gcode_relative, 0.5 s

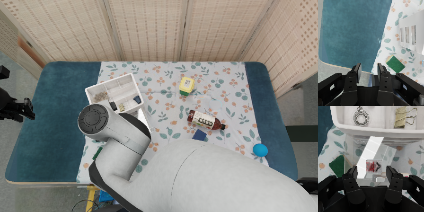R 362 142 205, 20 8 -98, 37 -93 0, 55. L 390 415 356, 0 0 -100, 17 -99 0, 32. Camera 151 -25 872, 43 -1 -90, -6 -100 -1

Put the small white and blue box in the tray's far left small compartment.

T1 G91 G1 X0.4 Y-0.3 Z-19.6 A0.1 B0.0 C0.1 S55.3
T2 G91 G1 X0.0 Y0.0 Z0.0 A0.0 B0.0 C0.0 S31.9
